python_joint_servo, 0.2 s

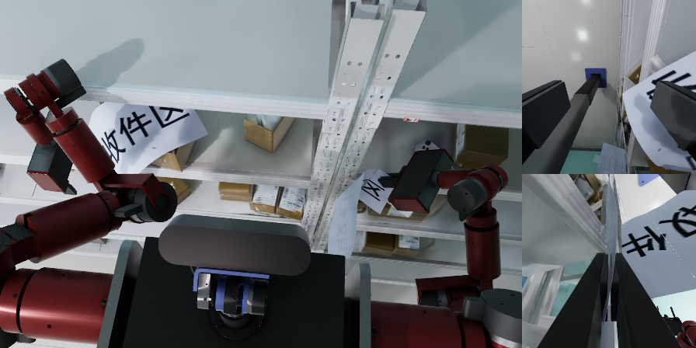R joints 127 -82 76 100 46 -101 -28, 410 -304 67, 28 56 -78, -89 46 1, 2. L joints -136 -124 73 -115 65 142 -44, 318 428 152, -3 -1 -100, 100 -1 -3, 78. Camera -93 -42 1127, 42 4 -91, 10 -100 0
right.servo_j([2.222, -1.434, 1.318, 1.748, 0.802, -1.765, -0.491])
right.gripper.move(0.002)
left.servo_j([-2.372, -2.162, 1.283, -2.009, 1.141, 2.474, -0.768])
left.gripper.move(0.078)

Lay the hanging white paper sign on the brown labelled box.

right.servo_j([2.206, -1.423, 1.325, 1.793, 0.810, -1.798, -0.466])
right.gripper.move(0.000)
